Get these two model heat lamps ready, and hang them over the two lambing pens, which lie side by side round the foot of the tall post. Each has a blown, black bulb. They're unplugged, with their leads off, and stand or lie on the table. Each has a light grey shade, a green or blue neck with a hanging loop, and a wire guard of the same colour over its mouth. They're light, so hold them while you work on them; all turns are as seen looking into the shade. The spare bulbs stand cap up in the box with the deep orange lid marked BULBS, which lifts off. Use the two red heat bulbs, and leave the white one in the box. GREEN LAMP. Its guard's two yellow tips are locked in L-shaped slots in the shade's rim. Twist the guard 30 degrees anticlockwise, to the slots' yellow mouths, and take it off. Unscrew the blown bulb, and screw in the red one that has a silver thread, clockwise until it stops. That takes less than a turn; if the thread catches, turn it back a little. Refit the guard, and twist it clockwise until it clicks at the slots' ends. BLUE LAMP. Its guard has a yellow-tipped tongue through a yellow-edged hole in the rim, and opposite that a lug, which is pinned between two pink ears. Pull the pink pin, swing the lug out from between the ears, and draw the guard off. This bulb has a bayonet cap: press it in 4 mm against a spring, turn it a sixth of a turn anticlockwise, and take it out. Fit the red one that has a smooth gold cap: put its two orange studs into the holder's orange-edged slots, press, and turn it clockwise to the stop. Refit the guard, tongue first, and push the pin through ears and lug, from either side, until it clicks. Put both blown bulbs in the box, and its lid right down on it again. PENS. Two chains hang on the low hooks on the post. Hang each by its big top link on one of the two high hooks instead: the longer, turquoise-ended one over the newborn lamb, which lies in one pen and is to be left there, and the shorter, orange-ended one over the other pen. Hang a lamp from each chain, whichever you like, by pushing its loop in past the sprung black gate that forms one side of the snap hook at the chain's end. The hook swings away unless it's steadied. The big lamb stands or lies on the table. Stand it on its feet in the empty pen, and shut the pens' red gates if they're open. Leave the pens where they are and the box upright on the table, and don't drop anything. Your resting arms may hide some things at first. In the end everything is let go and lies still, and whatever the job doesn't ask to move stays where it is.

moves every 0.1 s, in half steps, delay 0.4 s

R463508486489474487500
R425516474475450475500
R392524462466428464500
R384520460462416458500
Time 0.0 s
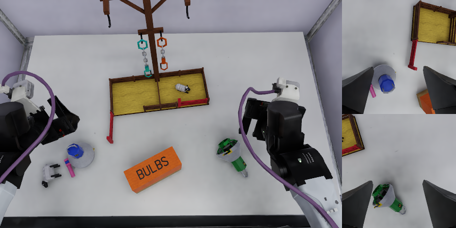C568 R562677319510564576598507481087 L422678316508565575593468518087

R392514458466414456500
R398512456468412456500
R398512454470410456500
R398514452470410458500
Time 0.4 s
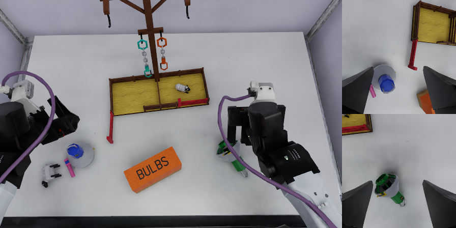C568 R550681315500572570600496504087 L422678316508565575593468518087

R396514452470408458500
R398514452472406460500
R398514452472404460500
R401514451474404463500
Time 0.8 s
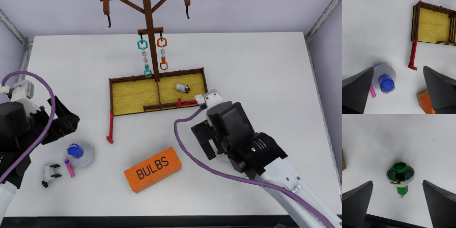C568 R532685309488583554586482548087 L422678316508565575593468518087

R401514451474402463500
R403516449474402465500
R405516449472402464500
R407516447472400464500
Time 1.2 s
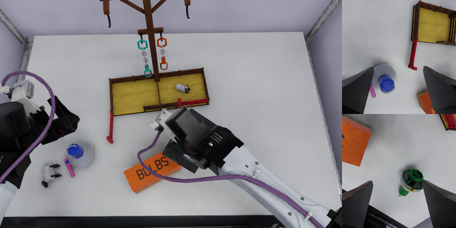C568 R513689302484592535551478583087 L422678316508565575593468518087

R407516445470400464500
R411516443468398464500
R448508453475426473500
R490500463481454479500
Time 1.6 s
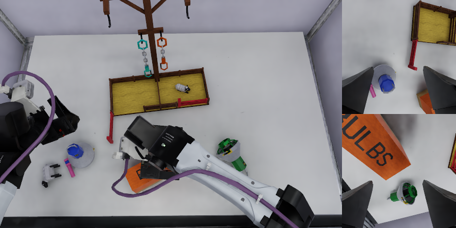C568 R495693295488598517505483598087 L422678316508565575593468518087

R525492473487478483500
R523482485491488489500
R515484491494492496500
R510486493496494498500
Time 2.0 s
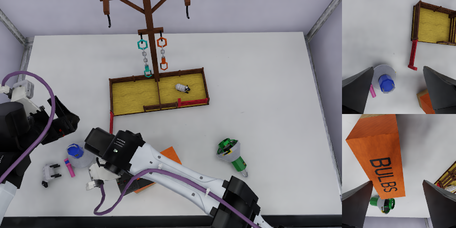C568 R478697289495600504462495592087 L422678316508565575593468518087

R508492492496496498500
R506494494
R504494498
R500494500
